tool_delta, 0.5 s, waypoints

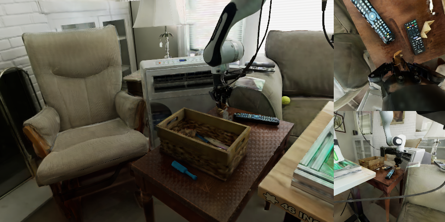R 254 478 995, 6 99 -14, -91 0 -42, 23. Camera 531, -3 44 90, 100 7 0

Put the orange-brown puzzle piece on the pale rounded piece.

R487500509501498500477
